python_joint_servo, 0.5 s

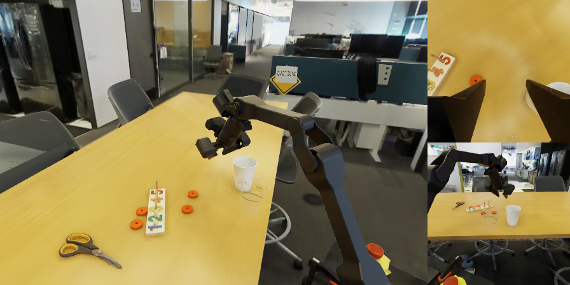R joints -15 126 123 -55 -1 -1, 531 -141 150, 51 -12 -85, -24 -97 0, 58. Camera 35 457 559, 59 -69 -42, -75 -66 3
arm.servo_j([-0.265, 2.204, 2.146, -0.961, -0.017, -0.017])
arm.gripper.move(0.058)

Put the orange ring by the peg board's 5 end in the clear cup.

arm.servo_j([-0.112, 2.190, 1.754, -0.542, 0.006, 0.007])
